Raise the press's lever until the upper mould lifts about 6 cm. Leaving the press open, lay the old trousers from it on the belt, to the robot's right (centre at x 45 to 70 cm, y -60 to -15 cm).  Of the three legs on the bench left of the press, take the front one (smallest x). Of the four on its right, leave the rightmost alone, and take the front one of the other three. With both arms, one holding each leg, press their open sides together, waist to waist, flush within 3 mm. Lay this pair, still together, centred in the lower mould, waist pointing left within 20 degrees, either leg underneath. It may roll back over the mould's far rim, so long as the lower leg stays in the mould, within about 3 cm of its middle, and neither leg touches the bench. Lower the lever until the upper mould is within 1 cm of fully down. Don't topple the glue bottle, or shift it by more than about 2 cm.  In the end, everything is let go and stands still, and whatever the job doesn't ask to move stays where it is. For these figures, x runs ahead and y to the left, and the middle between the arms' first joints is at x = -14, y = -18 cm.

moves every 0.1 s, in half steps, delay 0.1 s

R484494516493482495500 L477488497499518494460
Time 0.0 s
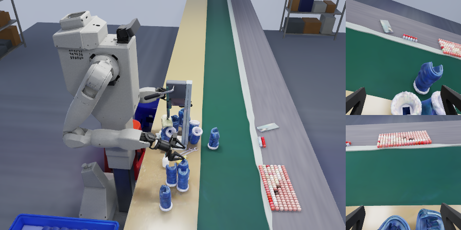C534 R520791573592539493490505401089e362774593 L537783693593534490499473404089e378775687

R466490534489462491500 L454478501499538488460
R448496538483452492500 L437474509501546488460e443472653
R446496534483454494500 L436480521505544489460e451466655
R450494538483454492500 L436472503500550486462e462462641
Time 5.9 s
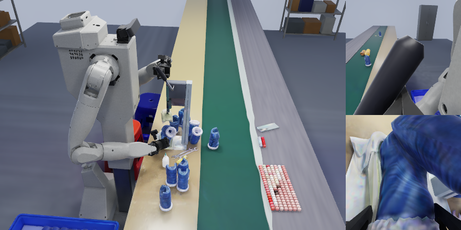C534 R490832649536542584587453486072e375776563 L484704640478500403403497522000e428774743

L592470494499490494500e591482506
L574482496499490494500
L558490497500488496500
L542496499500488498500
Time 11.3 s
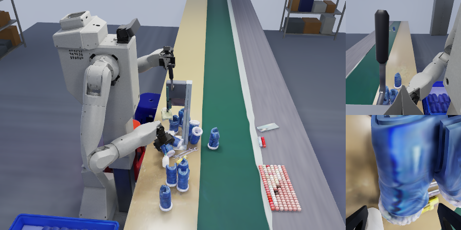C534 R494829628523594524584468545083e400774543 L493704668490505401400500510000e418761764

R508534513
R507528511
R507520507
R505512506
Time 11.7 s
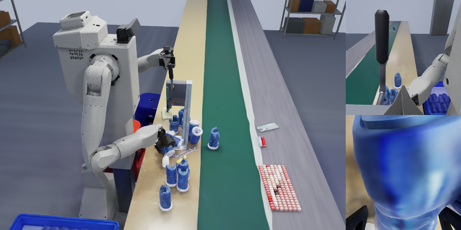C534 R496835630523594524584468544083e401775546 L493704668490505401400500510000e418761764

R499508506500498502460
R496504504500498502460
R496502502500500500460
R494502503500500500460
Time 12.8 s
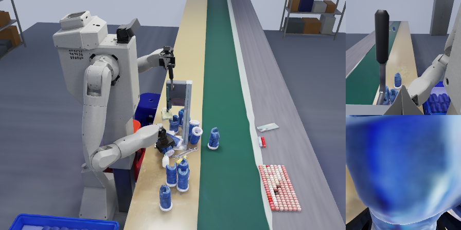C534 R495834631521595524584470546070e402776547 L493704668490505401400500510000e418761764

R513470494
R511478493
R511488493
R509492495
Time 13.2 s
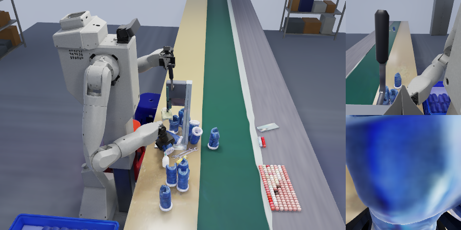C534 R495830631521595525583469546070e402775546 L493704668490505401400500510000e418761764

R511492495
R509492495
R509492495
R508494497
R504498498
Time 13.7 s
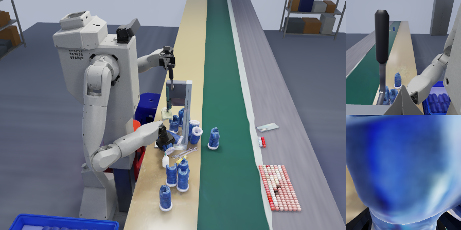C534 R496830631522594525583469546070e402775546 L493704668490505401400500510000e418761764

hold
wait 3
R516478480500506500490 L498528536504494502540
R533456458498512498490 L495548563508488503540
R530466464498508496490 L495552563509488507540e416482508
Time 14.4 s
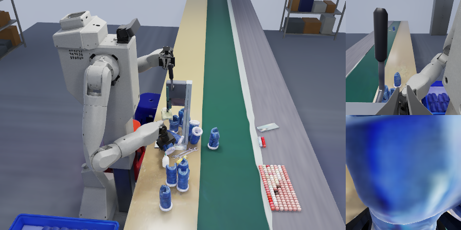C534 R498827628522594524585469543070e403775546 L493706671492506401400500508019e415760764

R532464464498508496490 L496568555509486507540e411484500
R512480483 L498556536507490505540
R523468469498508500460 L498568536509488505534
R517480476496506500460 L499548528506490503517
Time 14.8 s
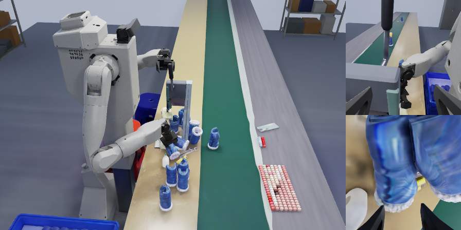C534 R504820622526594522586468539033e405774543 L492717681499513401400497500079e400757765

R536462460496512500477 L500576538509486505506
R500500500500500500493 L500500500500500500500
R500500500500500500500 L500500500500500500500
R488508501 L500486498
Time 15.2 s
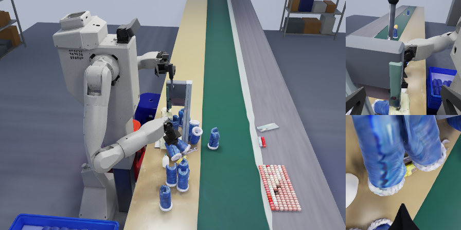C534 R509815618528594520587466535000e408773542 L493725685504516401400495495089e392755764

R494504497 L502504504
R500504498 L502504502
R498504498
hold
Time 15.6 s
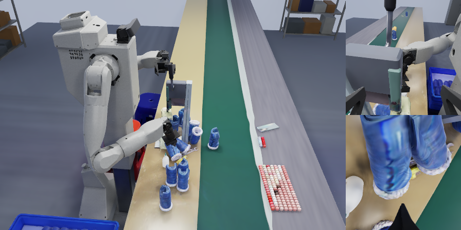C534 R507815618526594520588468535000e408773542 L493723685504516401400497496089e393755765

R502506502502494514540
R506508503501490528540
R520506500502488532540
R529496507503488528540
R521500508503488530539
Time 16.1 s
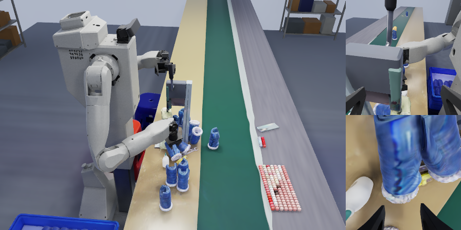C534 R507818618506597522590485541049e416774543 L493724685504516401400497496089e393755765

R519504506504488532525e582488497
R519504506504488532509e587480488
R520502500502486532500
R527502489501490526500
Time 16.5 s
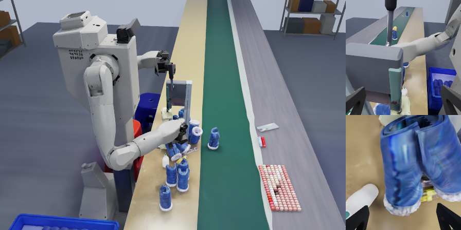C534 R508819620478594524586507550080e431772545 L493724685504516401400497495089e393755765

R524502497501492522500e570476492
R509500511502492518500e562470481
R508498501499494512500e556470476
R519494486
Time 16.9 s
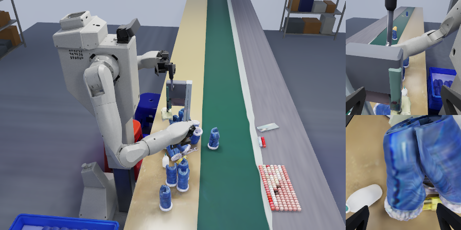C534 R509820622465590524582517555080e441770545 L493724685504516401400497495089e393755765

R516498482
R501502494
R496504500
R496504500
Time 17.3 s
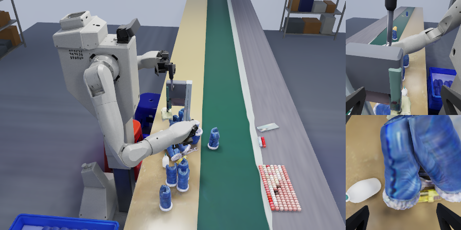C534 R512818620465591524582517554080e444767543 L493724685504516401400497495089e393755765

hold
hold
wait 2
R491522507 L500546520506492501500
R481542514500498498500 L501592542512484503500
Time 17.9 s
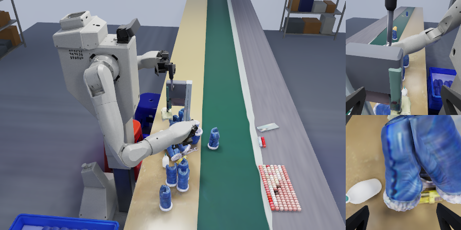C534 R512819620465591524582517554080e444767543 L493725685505517402400498495089e392755764

R474554517e503492488 L498622555515480506500
R472550519500496500500e510488485 L496622553513482509500
R489534507 L498618551515482506500
R506526497 L500618552515480506500e446508452
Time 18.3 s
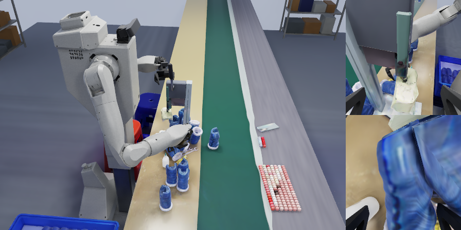C534 R505830625464590523581518556080e443767542 L493747695516528405402497482089e379753760

R500526500 L498616551515480504500e453518441
R494524505e513490490 L500614550511480505500
R491520505e517486486 L499614546511480505500
R496510502 L499618548515482504500e474514453
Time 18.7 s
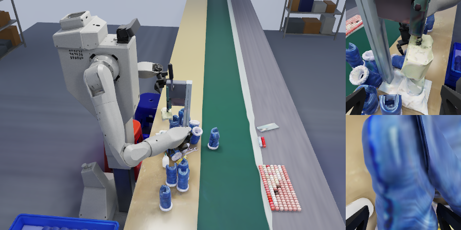C534 R505835624466591522582517555080e444767542 L494770706528538412405498468089e371754751

R504502502500500498460 L500618534513484505500e481524442
R502500504500500500460 L502618518510482503500
R500498502500500500460e515488490 L506608503508486501500
R500498502500500500460e517486488 L504604498506490501500
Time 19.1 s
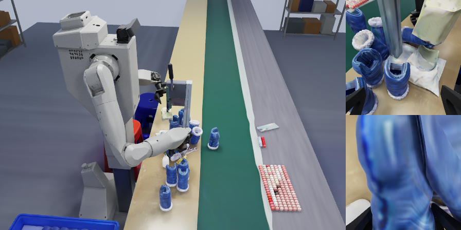C534 R505836624466591522582517555067e445765540 L494794712537547420410499457089e367758742

R510476497502504498460 L507584495504492502500e507528457
R519452492503508494460 L505566493502494500500e509528457
R524434485505512489490 L505540491
R532428478507516487490 L503524494
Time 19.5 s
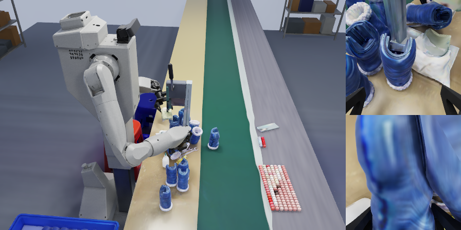C534 R506832624468592524584515552067e446763537 L494811711540550423412499453089e367761736

R532426466507518487490e496464444 L504510500
R530426462506518485490e491460441 L504502502
R539422453504520483490 L502498502e504510483
R551418450504522481490 L502498502e504510481
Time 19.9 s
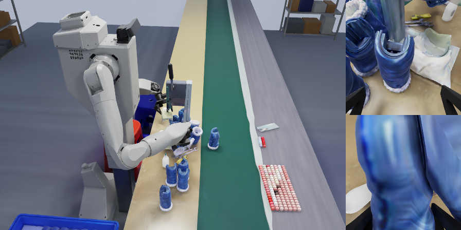C534 R512818618481593531591505542067e444758528 L494813710540550423411499454089e368762734

R561422449502524486490 L504496498
R563430449501522488490
R581446450497520490490
R597454453493520491490
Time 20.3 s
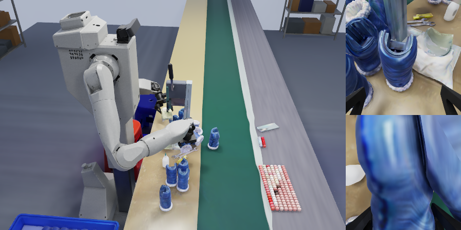C534 R524804608495594533596496527067e444753522 L495813710541550423412500453089e368763732

R608474461491520493490 Le504510481
R613494467489518495490 Le503510477
R614518475486514498490
R616530479484514498490
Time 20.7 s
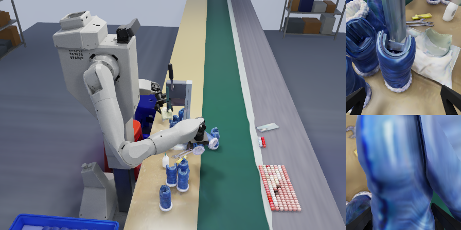C534 R544802598502596527599494514067e452750525 L495813709540549423412499453089e368764730

R605542486484510500490
R598548491484508500490
R582558493484506502490
R572564496484504502490 Le504510481
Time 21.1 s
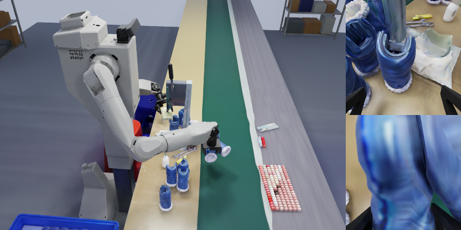C534 R562814593502599514600497507067e465751536 L495813710541549423412499453089e368765729

R556566500484500502490 Le504510479
R549566502484498502490
R537556504488498501490
R533544506492500499490
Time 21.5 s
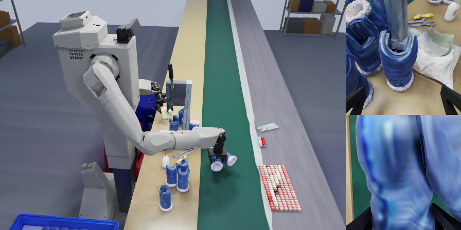C534 R571830591499600502600501506067e474752548 L495813711541550424412500453089e369766727

R523528505
R519516504496500498490
R514508500
R516500500 Le504508483
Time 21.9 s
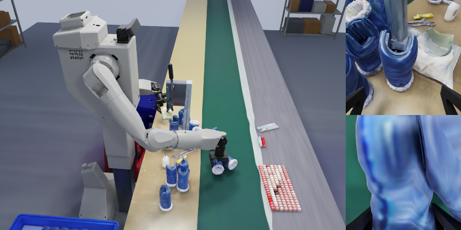C534 R573837592499600499600502505067e477753555 L495813711541550424412500453089e369766727

R512496501 Le504508483
R510492501
R510490501
R510490499
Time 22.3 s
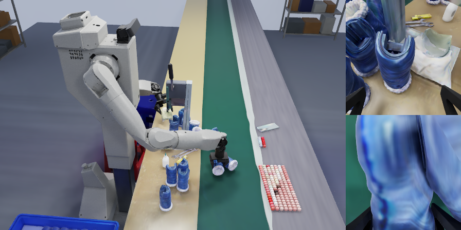C534 R574838592498600499600502505067e478753555 L495813709540549423412499453089e369766725

R512490499
R510492499
R510492499
R504496500
hold
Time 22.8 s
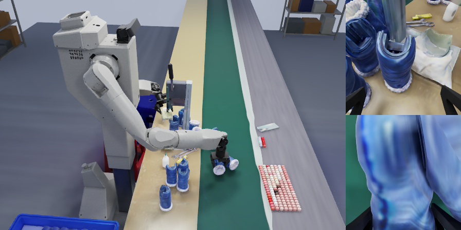C534 R575837592500600499600500505067e478752555 L495813710540550423412499453089e369767725

hold
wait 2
R500500500500500500514 L516514484500496500500
R500500500500500500512 L533528468500492500500
R500500500500500500512 L540532459500492500500
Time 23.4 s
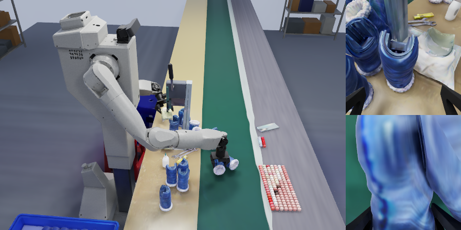C534 R575837592500600499600500506071e478752555 L497814709542550424412501452089e370767724

L535530454498494500500
R498468502 L530528464
R498436502 L524526465
R496412496506504495500 L519522470
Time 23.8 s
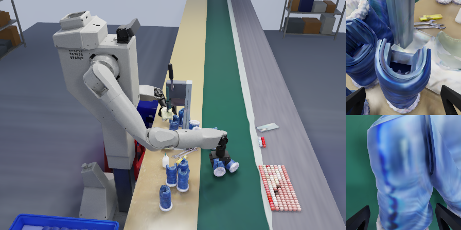C534 R574834593499600499600501506078e478751554 L503820700544550425414500449089e375771719

R496410480507508491500 L517518474
R475414461513516488512 L512514481
R459420458519520486512 L508510485
R440426447524526483507 L503506494500500502460
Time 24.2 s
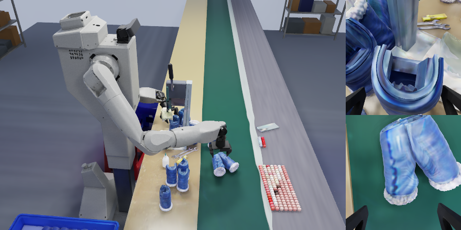C534 R574813592508599507600492499086e472749542 L506823696545550426414501449089e377773717

R433430445526528483500 L502504498500500502460
R423436446526528481500 L500504498500500502460
R414446451526528481500 L500504498500500500460
R395462460528528481500e343528446 L498504498500500500460
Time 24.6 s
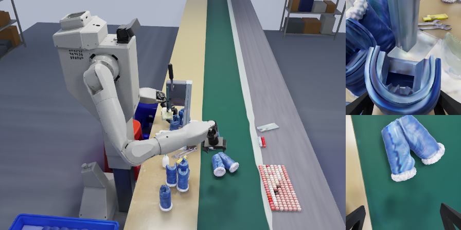C534 R565797582525594521596480478089e454750526 L507823696545550426414500449066e378773716

R375470464532530480500e316534457 L498504498500500502460
R349480465536534478500e277538465 L496474498
R322482460539540473500e233534474 L494442501
R295482451545546469500e187530490 L494416501
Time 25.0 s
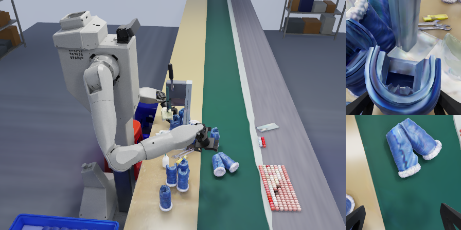C534 R555793580535589530591476467089e437754520 L507821695544551426414499448066e378773717

R270480442550554464500e139520509 L494410501
R241476437556560459500e091510535 L494408503
R237476437556560459500e089502549 L496402500
R237472432554560460500e084490562 L498436500e491490523
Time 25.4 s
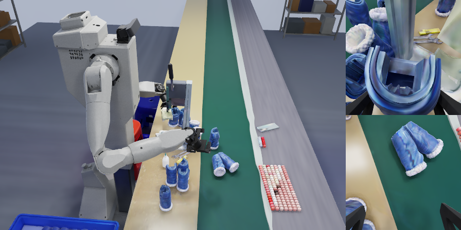C534 R545794579542584535587474458089e422758520 L506804695544551426414499448066e375771718

R250470428550558462500e105480563 L498476500e494492517
R246468424550560460500e100470578 L500464502
R239466421550562460500e096458593 L500464500
R212464410556570457500e056436633 L506438495
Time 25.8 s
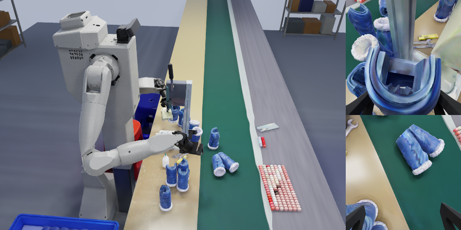C534 R536794578549577540582473450089e406761522 L506796696544551426414499448066e374770722

R197474406561578453500e035422678 L516424498
R181484400567586448500e022408724 L526410499
R177506400574594443500e027402768 L534416494
R174528396580602441500e040396806 L532432494
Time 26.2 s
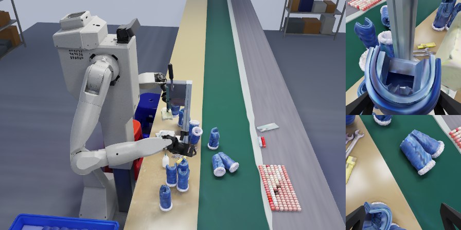C534 R526794579557569545577474442089e390763529 L509783695544551426414498448066e378771724

R176554394583608438500e065396836 L524452495
R180578392587614436500e098394856 L516464498
R189604389587618438500e139396859 L506480499e508498515
R197626388585618438500e181400857 L502488500e499496512
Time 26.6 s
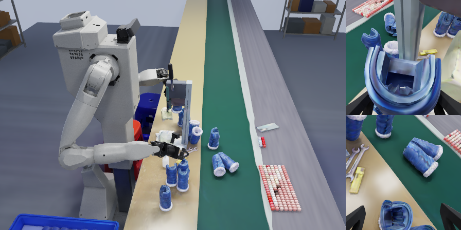C534 R516796580568555549568477431089e371765543 L513775694544551426414499449066e383773727

R216640390580614445500e228406835 L500494500
R236648391571608452500e278414807 L500496498
R258646395562600459500e318420771 L498496498
R282634406550588466500e356428736 L500496500
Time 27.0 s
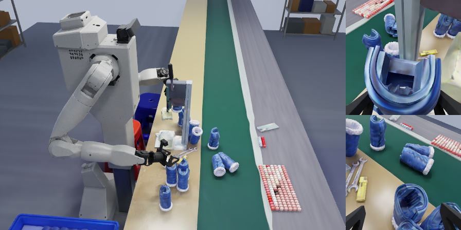C534 R504803578582534545552485416089e353764564 L513775695544551426414499449066e384773728

R312612421539574475500e389436692 L500496498
R346588437528558485500e418446646
R385562459517542492500e445460603
R429540482510522499500e470474558
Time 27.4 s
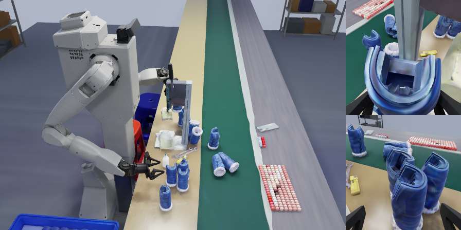C534 R485815568596517523524497403089e340759584 L513774694544550426414499449066e384773728

R474516499504506502500
R504492498
R506492495
hold
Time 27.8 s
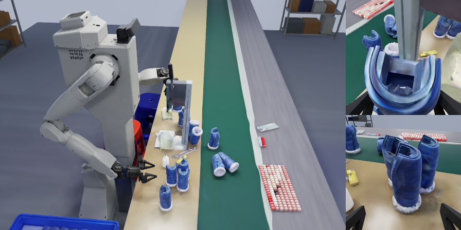C534 R478819567597517518518500402089e337756591 L513774694544550426414499449066e384773728

hold
hold
hold
hold
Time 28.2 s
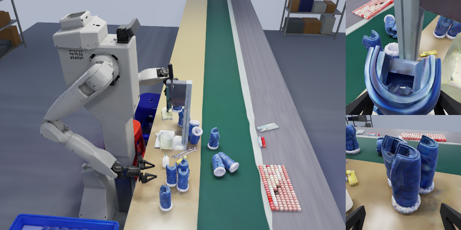C534 R478819567597517518518500402089e338757591 L513774694544550426414500449066e385773728

hold
R524522499 L522494499494500501490
R546544501 L544486499490500501490
R564552501 L561482501490500501490
R565550509 L563480501490502501490
R561542509 L560480497488504501490
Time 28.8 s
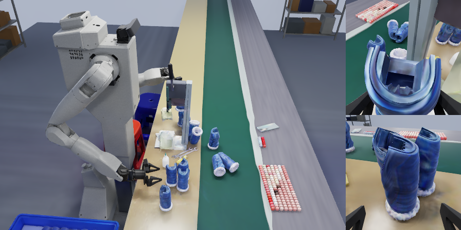C534 R487826566597517517517500401089e345763590 L521772695544546423414496449066e392776729

R557538508498498500500 L560482499488502501490
R556528512 L560482499490500501490
R554524512 L558480497490502501490
R548518513 L558480499488502501490
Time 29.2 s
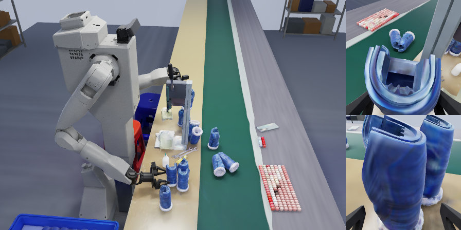C534 R498832567597516517518499402089e355770589 L532769694542541419414490450066e405778729

R540516512 L561480501488502503490
R527512509 L560482497488502503490e567502504
R517512510 L558482493490502501490
R507510507500498502460 L553484492490502501490
